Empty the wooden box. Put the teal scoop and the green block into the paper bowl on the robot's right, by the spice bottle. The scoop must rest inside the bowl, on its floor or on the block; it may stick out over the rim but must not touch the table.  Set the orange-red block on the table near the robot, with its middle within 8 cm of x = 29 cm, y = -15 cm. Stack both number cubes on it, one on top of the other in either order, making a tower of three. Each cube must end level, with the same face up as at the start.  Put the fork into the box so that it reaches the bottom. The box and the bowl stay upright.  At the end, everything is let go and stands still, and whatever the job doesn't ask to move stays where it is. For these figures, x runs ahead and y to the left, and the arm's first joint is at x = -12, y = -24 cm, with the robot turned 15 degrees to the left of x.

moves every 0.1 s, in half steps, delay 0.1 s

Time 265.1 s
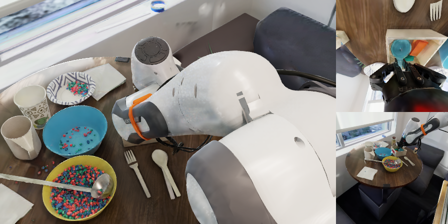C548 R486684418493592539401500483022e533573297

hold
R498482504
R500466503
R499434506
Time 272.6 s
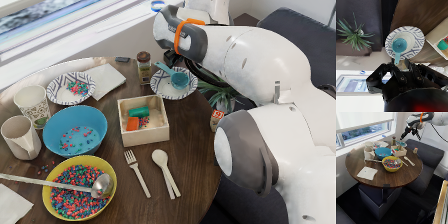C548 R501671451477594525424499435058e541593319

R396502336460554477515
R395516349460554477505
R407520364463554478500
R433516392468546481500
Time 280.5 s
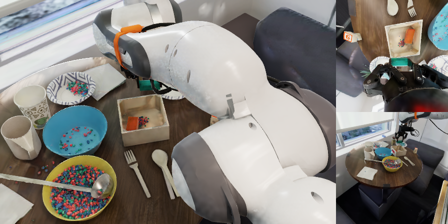C548 R490669429501600507400501508059e529588311

R563504580518578497490
R542530569513554498490
R523550557509532498490
R508548537504518499490
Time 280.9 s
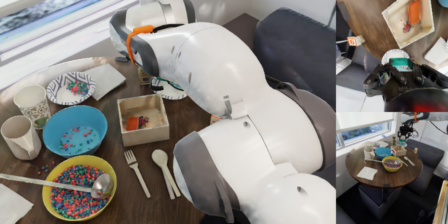C548 R499673438505599512407500536059e530592315

R501538522503512498490
R497512510502508499490
R495492506503508500490
R495482504503508500490
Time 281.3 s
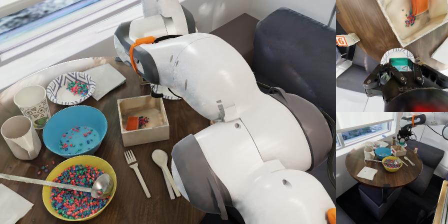C548 R500680441506599513408501538059e529597317

R495478504503508500490
R496482501502506499490
R497482500502506499490
R499486498
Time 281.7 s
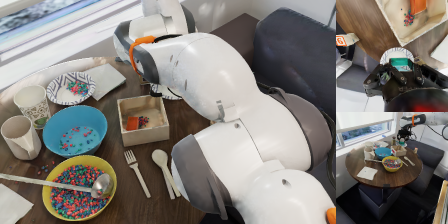C548 R499679442505599514408500540059e529597317

R499490496
R500494493
R500496493
R501498492
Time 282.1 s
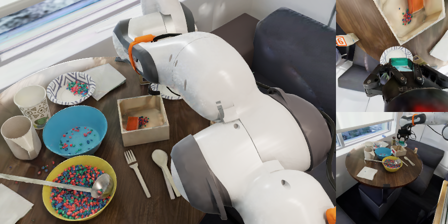C548 R499678442506599514409500541059e529597317

R502498493
R502500496
hold
hold
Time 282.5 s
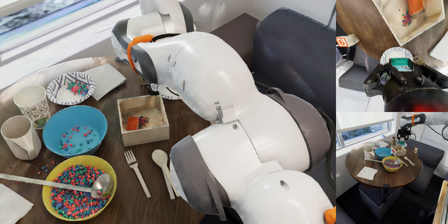C548 R499678441506599513409500541059e529597317

hold
R502516503
R503534510
R502552513
R503568518
R503566520
R503558523
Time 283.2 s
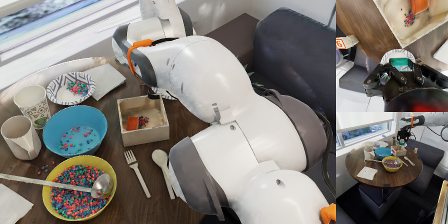C548 R500685441508599511409503541059e528599318

R501538522505500504490
R497522520505500504490
R496510515504500505490
R495508514504500505490
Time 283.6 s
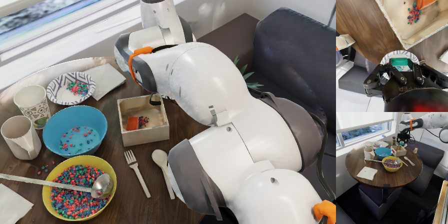C548 R501688441508599512409503541059e528601319

R495508514504500505514
R495508514504500505508
R495508514504500505508
R496508511
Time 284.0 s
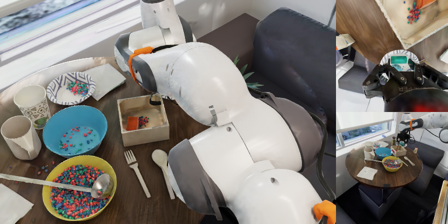C548 R501688442508599512409502541067e528601319

R496508508
R496508505
R497504502
hold
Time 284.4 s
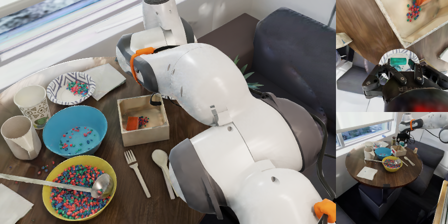C548 R500689443507599513409500542067e528602320

hold
hold
hold
R500482497
R502464493
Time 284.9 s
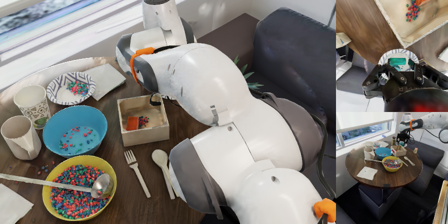C548 R500689443506599514409500541067e528601320

R505424486
R507388477
R487386442494486505473
R466398413490470510473
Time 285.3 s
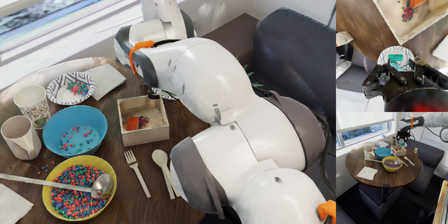C548 R498678444504599515409498541064e529598318

R437444377484448519476
R415484348481432524487
R415510341481428527500
R420518348483428530500
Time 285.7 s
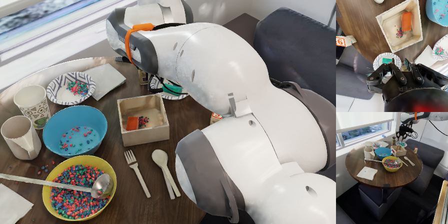C548 R483672427487599506401487510040e531587311

R441514369487438525500
R455510388490448523500
R476504415494462515500
R487500437496472511500
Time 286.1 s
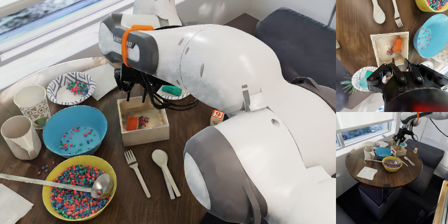C548 R474674414476597496404475486040e533582308

R500498457498484507500
R507496470500490503500
R512496476
R514496479
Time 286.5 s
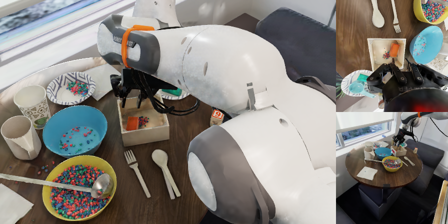C548 R473674411474596494405474482040e534581307

R513494480
R513496480
R512496483
R509498486
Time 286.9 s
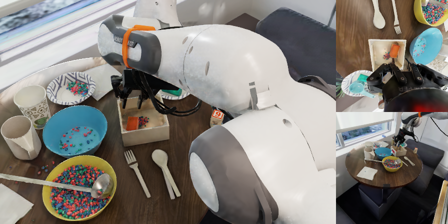C548 R474674410474596494406474481040e535579306

R506500491
R502500496
hold
R498502504
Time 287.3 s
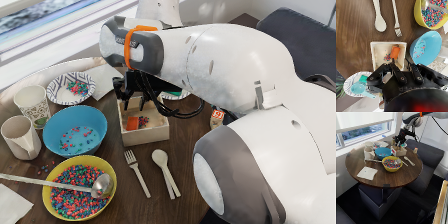C548 R475674408474596494406474480040e535578304

R496502505
R496502505
R496502505
R498502507
R498502507
R498502507
R498502507
R498502507
R499502506
R498502504
hold
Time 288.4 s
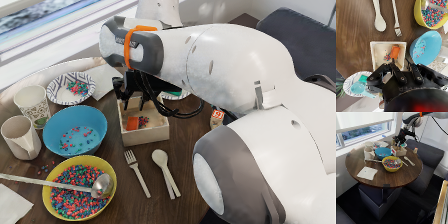C548 R474674409474596494406474480040e535578305

hold
hold
hold
hold
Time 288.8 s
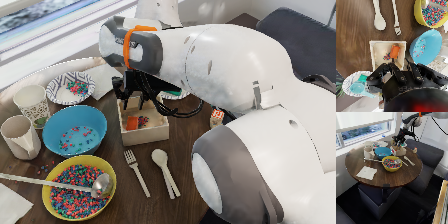C548 R474674409474596494406474480040e535579305

hold
R500514500
R498528501
R496548501498502501500
R494562505
R494562502
R493556498
